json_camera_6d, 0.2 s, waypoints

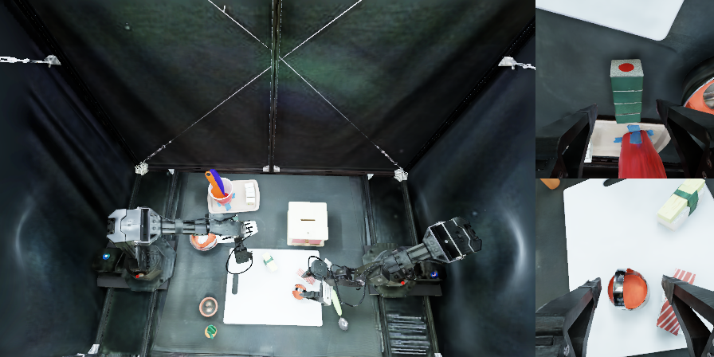R 128 385 1075, -79 30 53, 17 -72 67, 60. L -120 209 1185, -7 25 97, -96 24 -13, 60. Camera 1221, 1 -46 -89
{"right": {"position": [0.128, 0.385, 1.075], "rotation": [-0.590, -0.619, -0.519, 0.174, -0.725, 0.667], "gripper": 0.060}, "left": {"position": [-0.120, 0.209, 1.185], "rotation": [0.269, 0.937, -0.225, -0.961, 0.245, -0.130], "gripper": 0.060}}

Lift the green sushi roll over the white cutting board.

{"right": {"position": [0.128, 0.385, 1.075], "rotation": [-0.590, -0.619, -0.519, 0.173, -0.725, 0.667], "gripper": 0.060}, "left": {"position": [-0.122, 0.215, 1.214], "rotation": [0.270, 0.936, -0.227, -0.960, 0.246, -0.132], "gripper": 0.060}}
